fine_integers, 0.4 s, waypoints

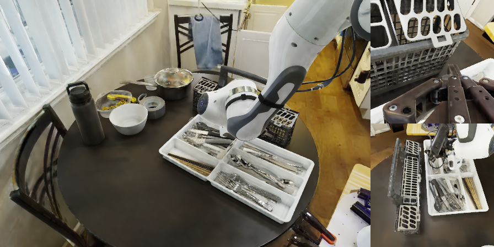R 408 -178 103, -47 -67 -57, -88 39 26, 0. Camera 201 548 742, 51 -57 -64, -76 -65 -1
40840,-17817,10261,13226,-17640,3627,0

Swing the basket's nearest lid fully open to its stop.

42107,-18009,10088,13997,-17328,3884,38
